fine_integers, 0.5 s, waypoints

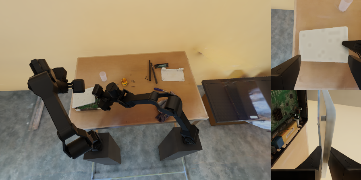R 279 269 115, 36 88 -32, -1 34 94, 5. L 232 350 274, 46 0 -89, 1 -100 1, 61. Camera -156 46 886, 50 -3 -87, -8 -100 -1
27895,26895,11550,2957,23085,16146,499,23223,34999,27369,30463,197,7479,6067

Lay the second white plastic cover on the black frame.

28509,26985,8383,3082,23251,16051,1800,23230,35003,27382,30464,194,7487,6088
